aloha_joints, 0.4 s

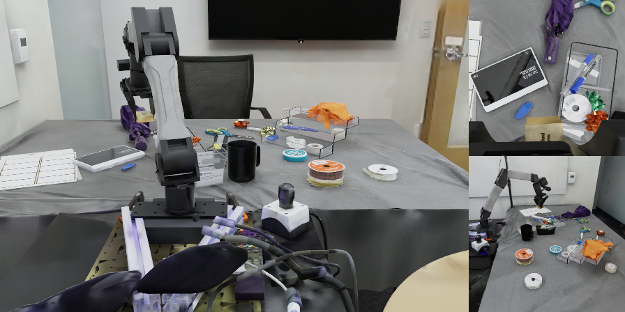R joints 20 126 116 -60 -1 -6, 441 158 155, 32 13 -94, 43 -90 2, 47. Camera -841 -113 465, 95 0 -32, 0 -100 0
[0.347, 2.193, 2.019, -1.044, -0.016, -0.096, 0.63]

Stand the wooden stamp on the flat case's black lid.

[0.512, 2.538, 2.367, -1.047, 0.027, -0.003, 0.40]
